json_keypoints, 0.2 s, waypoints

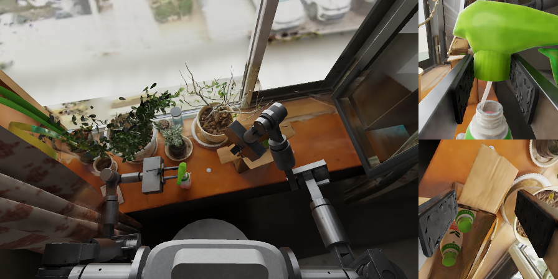R 490 -97 306, 15 17 -97, 67 71 23, 52. L 410 146 220, 8 -98 17, -100 -8 4, 31. Camera 71 20 1309, 42 0 -91, 1 -100 1
{"right": {"points": [472.1, -117.7, 422.9, 466.0, -122.2, 297.9, 513.9, -71.4, 314.3]}, "left": {"points": [399.8, 263.5, 199.8, 384.5, 143.7, 221.4, 435.3, 147.7, 219.2]}}

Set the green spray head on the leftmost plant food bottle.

{"right": {"points": [471.8, -114.5, 422.7, 466.3, -120.3, 297.8, 512.1, -68.1, 313.7]}, "left": {"points": [399.1, 263.6, 195.7, 399.0, 145.2, 217.4, 418.9, 146.8, 216.8]}}
